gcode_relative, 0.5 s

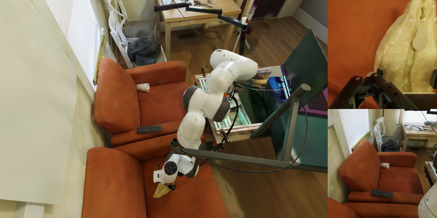R 432 464 55, 7 7 -100, -63 77 1, 63. Camera 470 644 1278, -7 -54 -84, -99 14 0

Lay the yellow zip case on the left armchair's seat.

G91 G1 X-0.5 Y0.3 Z-4.8 A0.1 B-0.1 C0.0 S29.3
